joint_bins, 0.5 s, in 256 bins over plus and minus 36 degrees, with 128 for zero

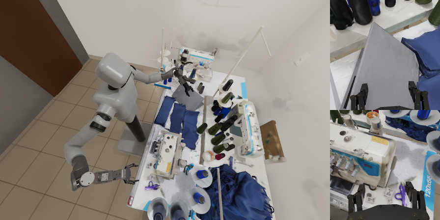R joints -52 30 78 -127 30 45 69, 261 -435 334, 76 30 -57, 37 -93 1, 72. L joints -15 36 -12 -86 6 49 -59, 534 398 168, 66 -30 -69, -41 -91 0, 72. Camera 434 -430 1129, -11 50 -86, 98 22 0

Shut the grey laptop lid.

128 128 128 128 128 128 128 255 118 127 133 155 128 109 131 255
